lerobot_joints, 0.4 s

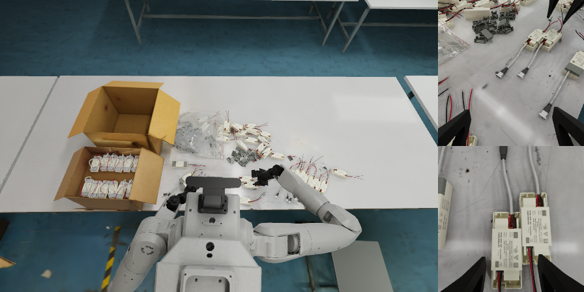R joints -22 -69 54 104 -17 -10 52, 424 -257 83, -1 58 -81, 100 2 0, 48. L joints -35 27 -9 -134 2 28 30, 326 81 166, 56 -68 -48, -77 -64 0, 78. Camera -90 -16 1428, 50 0 -87, 3 -100 2
{"right_j1.pos": -21.9, "right_j2.pos": -69.0, "right_j3.pos": 53.7, "right_j4.pos": 104.2, "right_j5.pos": -16.7, "right_j6.pos": -10.1, "right_j7.pos": 52.3, "right_grip.pos": 54, "left_j1.pos": -35.4, "left_j2.pos": 27.1, "left_j3.pos": -8.9, "left_j4.pos": -133.8, "left_j5.pos": 2.2, "left_j6.pos": 28.1, "left_j7.pos": 29.6, "left_grip.pos": 86}

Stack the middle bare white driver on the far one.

{"right_j1.pos": -21.2, "right_j2.pos": -68.2, "right_j3.pos": 54.4, "right_j4.pos": 103.0, "right_j5.pos": -15.8, "right_j6.pos": -9.5, "right_j7.pos": 51.5, "right_grip.pos": 54, "left_j1.pos": -35.4, "left_j2.pos": 27.1, "left_j3.pos": -8.9, "left_j4.pos": -133.8, "left_j5.pos": 2.2, "left_j6.pos": 28.1, "left_j7.pos": 29.6, "left_grip.pos": 87}
